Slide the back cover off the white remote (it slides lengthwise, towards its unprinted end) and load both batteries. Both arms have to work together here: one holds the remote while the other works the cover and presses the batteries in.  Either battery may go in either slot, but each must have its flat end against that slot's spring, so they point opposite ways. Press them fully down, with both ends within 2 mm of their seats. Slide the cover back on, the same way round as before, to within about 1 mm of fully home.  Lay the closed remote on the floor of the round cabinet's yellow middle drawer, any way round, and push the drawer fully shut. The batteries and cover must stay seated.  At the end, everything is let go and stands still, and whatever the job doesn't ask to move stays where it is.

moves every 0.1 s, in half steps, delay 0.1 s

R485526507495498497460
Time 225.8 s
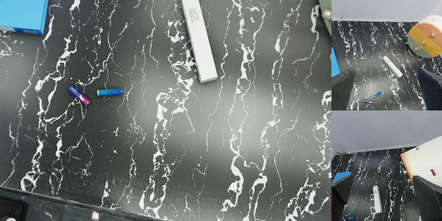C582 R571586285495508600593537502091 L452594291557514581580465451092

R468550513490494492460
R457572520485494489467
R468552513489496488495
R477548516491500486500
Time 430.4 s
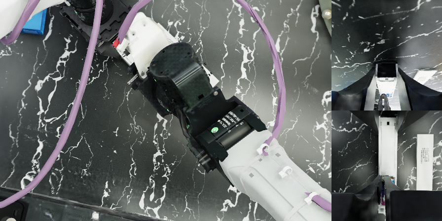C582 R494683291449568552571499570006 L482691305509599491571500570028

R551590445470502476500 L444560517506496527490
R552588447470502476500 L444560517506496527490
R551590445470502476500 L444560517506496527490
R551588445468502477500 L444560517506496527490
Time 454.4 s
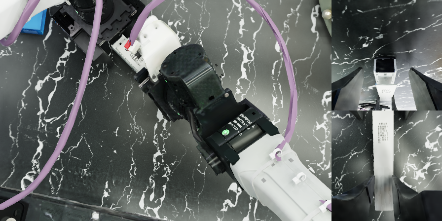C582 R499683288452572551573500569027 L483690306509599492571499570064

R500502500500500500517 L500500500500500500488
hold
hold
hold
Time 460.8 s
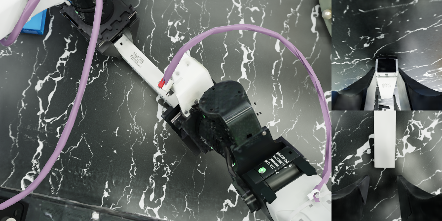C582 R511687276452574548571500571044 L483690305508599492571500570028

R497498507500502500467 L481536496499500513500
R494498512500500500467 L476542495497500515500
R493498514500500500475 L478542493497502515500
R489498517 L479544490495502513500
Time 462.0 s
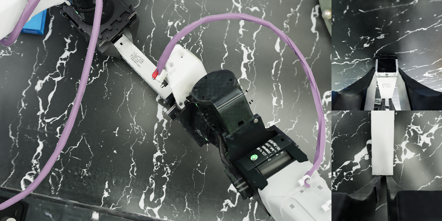C582 R510688278454576546571500571011 L483690305508599492571500570029

R462478541510502506500 L503536458482506504500
R462476541512502508500 L503536458482506504500
R462474541514502509500 L499534467487504505500
R462474539514500509500 L493532477489502507500
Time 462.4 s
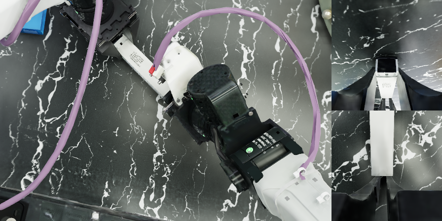C582 R510689279456578543571501571011 L483690305508599492571500570029

R462472539513500511500 L493532479492502508500
R467474534513500511500 L492532481492502508500
R472476529515500511500 L491530486494502508500
R482480519512502509500 L489530488494502508500
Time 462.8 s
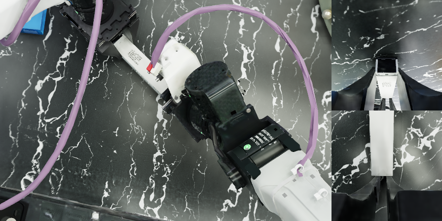C582 R509689280456578544571501571011 L483690305508599492571500571029

R487482515512502509500 L488530491496502509500
R490484510512502509500 L487528495496502509500
R494484508512502509500 L485528497498500511500
R494482508512502508500 L485528497498500511500
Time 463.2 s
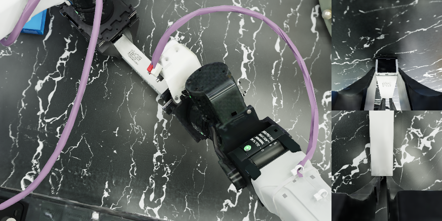C582 R509689280455577545571500571011 L483690305508599492571500571029

R494484508510502508500 L485528497498500511500
R494486508508502506500 L485528497498500509500
R494486508508502506500 L485528497498500509500
R495486507507502505500 L485528497498500511500
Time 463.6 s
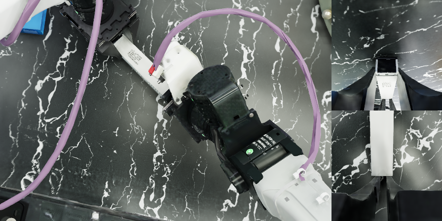C582 R509688280454576546571500571011 L483690305508599492571500571029

R495486507507502505500 L485528497498502511500
R495488507507502505500 L485528497498502509500
R493490506505500505500 L485528497498500509500
R493492506 L485528497498500511500
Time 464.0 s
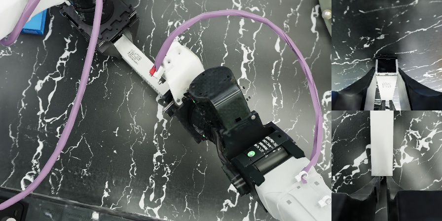C582 R509688280454575547571500571011 L483690305508599492571500571029

R493494506 L487528497498502509500
R495494505 L485528497498502509500
R495494505 L485528497498500509500
R495494505 L485528497498500509500
R497494505 L487528497498502509500
R497496505 L487528495498502509500
R497496505 L487528495498502509500
R497496505 L485528497498500509500
R497496505 L485528497498500509500
R497496503 L485528497498500509500
R498496502 L487528495498502509500
R498498502 L487528495498502509500
L487528495498502509500
L487528495498500509500
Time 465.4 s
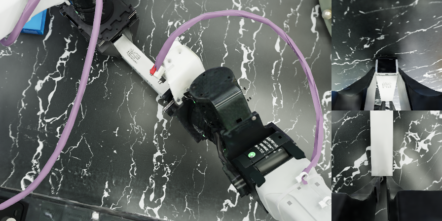C582 R509687280453574548571500570011 L483690306508599492571500571029

R494496508 L483534496496502511500
R487494513 L478542495497502515500
R482492519 L479542490495502513500
R475490526 L483542488492502512500
R473490527 L486540483492502512500
R472490529 L489540478490502510500
R477490524 L495536470487504507500
R480492521 L498536466485504505500
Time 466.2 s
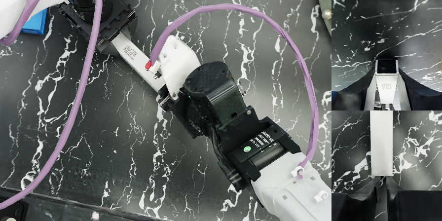C582 R507687282453575547571500570011 L482691306506600493571500571029

R480490519 L501534461482504504500
R480490519 L505534458482506502500
R495496505 L508534453480506501500
R506500492 L509532451480506501500
R512500489 L509532451480506501500
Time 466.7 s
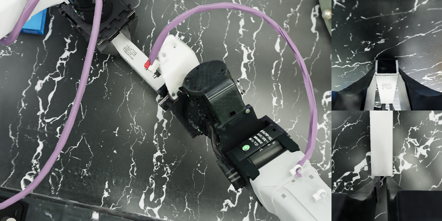C582 R507687282454575547571500570011 L482691306506600493571500571029

R510500490 L510532446478506501500
R508500492 L514530444475506499500
R506508490 L512530446477506499500
R514520482490500494500 L506528454480506501500
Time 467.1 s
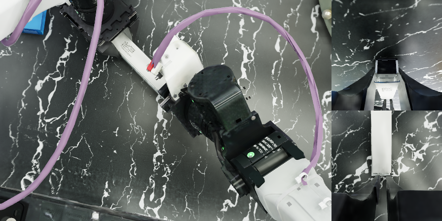C582 R506684283450569552571498570011 L483691305507599492571501570029

R520532473485500489500 L494526473487502505500
R522534470483500489500 L486524485491500506500
R520532471483500489500 L483524489494500508500
R520530473485500489500 L483524489494500508500
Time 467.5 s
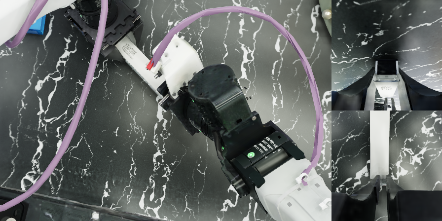C582 R506683284450569553571498570011 L484691304509599490572501569029

R515526476488500491500 L482524494496500509500
R511520483490500494500 L479524499498500509500
R510514490493500495500 L478522503500498510500
R510514490493500495500 L475522508503498512500
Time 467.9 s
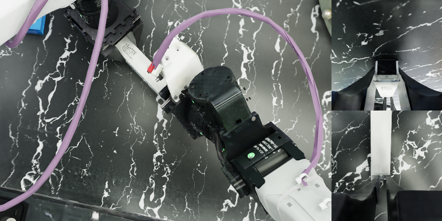C582 R507685282451571550571499571011 L484691304509599490572501569029

R508514488493500495500 L475522508503498512500
R508514488493500495500 L477522507503498512500
R506514488493500495500 L477522507503498512500
R506512490495500495500 L477522507503498512500
R506512490495500497500 L477522507503498512500
R506512492 L477522507503498512500
R505510495 L477522507503500512500
R505510493 L477522507503498512500
R488482511497500497535 L477522507503500512500
R474454529495500497535 L477522507503498512500
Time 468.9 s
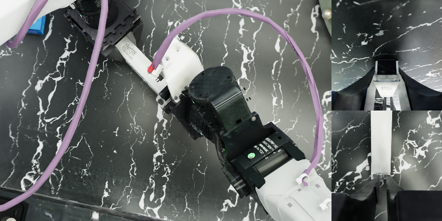C582 R507685282451572550571499571015 L484691304509599490572501569029

R461454537500500500527 L477522507503498512500
R452454552510502508500 L477522507503498512500
R448460553518500514500 L477522507503498512500
R452464550520502516500 L477522507503498512500
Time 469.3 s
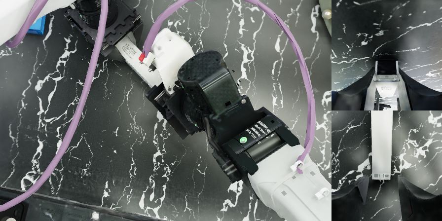C582 R506684282455578544571501571045 L484691304509599490572501569029

R449456557522502517500 L477522507503500512500
R446448561527502520500 L477522507503500512500
R441442567530502522500 L477522507503498512500
R441442567530502524500 L477522507503498512500
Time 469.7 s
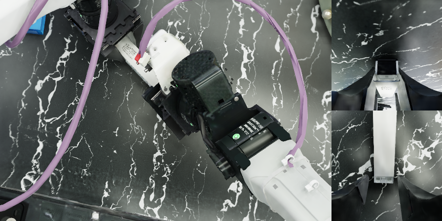C582 R505686282456579542571502571045 L484691304509599490572501569029

R440442569530502524500 L477522507503500512500
R444440568530502524500 L477522507503498512500
R445440566530502522500 L477522507503498512500
R448438561530502522500 L477522507503498512500
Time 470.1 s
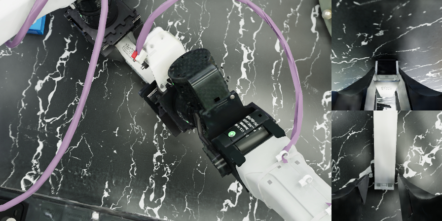C582 R504687283455578543571502571045 L484691304509599490572501569029

R452438558529502520500 L477522507503500512500
R454438558527502520500 L477522507503498512500
R456440557527502520500 L477522507503498512500
R459444554527502519500 L477522507503498512500
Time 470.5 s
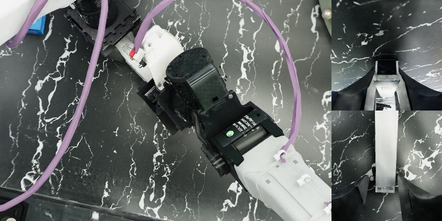C582 R501685285453575545571502571045 L484691304509599490572501569029

R467456542522500516500 L477522507503498512500
R478472530517500511500 L477522507503500512500
R486482520512500508500 L477522507503498512500
R493488514507500505500 L477522507503498512500
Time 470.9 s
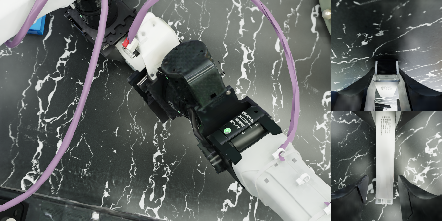C582 R498681289449570550571501571045 L484691304509599490572501569029

R497494507 L477522507503500512500
L477522507503498512500
L477522507503498512500
L477522507503498512500
